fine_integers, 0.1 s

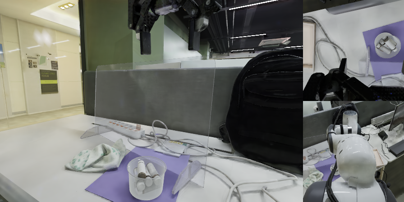R 313 -246 370, 10 0 -100, 23 97 2, 88. Camera 83 -337 327, 88 45 -14, 46 -89 1
31349,-24620,36996,3516,30223,172,8790

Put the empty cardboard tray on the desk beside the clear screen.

31382,-34276,33792,4223,30534,-124,8790
